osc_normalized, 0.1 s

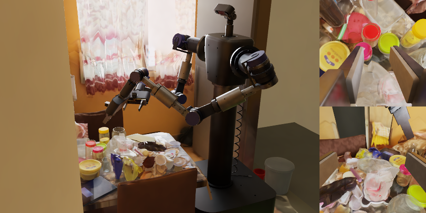R 524 -46 272, 46 86 -20, 88 -47 0, 81. L 689 47 260, 44 -36 -82, -62 -78 0, 28. Camera 978 1677 932, -32 -88 -34, -94 34 0

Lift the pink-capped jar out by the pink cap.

[0.000, 0.000, 0.000, 0.000, 0.000, 0.000, -0.77, 0.000, 0.000, 0.000, 0.000, 0.000, 0.000, 0.48]
